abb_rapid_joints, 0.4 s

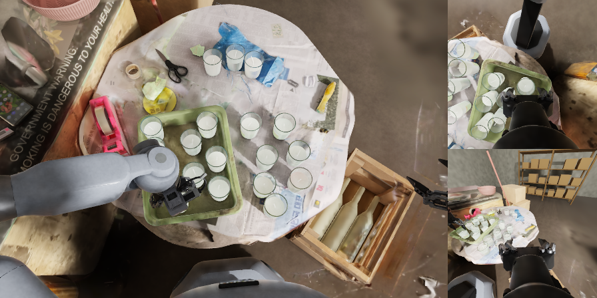R joints -130 49 110 122 50 -36 -54, 306 -459 321, 77 28 -58, 37 -93 4, 90. L joints 140 46 -86 -118 4 5 62, 343 138 102, 0 0 -100, -38 93 0, 83. Camera 130 19 1038, 35 -3 -94, -10 -100 0
T_ROB_R: MoveAbsJ [-130.3,48.9,110.3,121.7,50.3,-35.8,-53.9], vmax, fine, tool0;
T_ROB_R: g_MoveTo 89.8;
T_ROB_L: MoveAbsJ [140.0,45.7,-86.3,-117.8,4.2,5.2,61.6], vmax, fine, tool0;
T_ROB_L: g_MoveTo 83.3;

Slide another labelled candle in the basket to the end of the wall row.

T_ROB_L: MoveAbsJ [142.2,46.4,-85.2,-116.6,6.0,5.7,59.8], vmax, fine, tool0;
T_ROB_L: g_MoveTo 52.0;
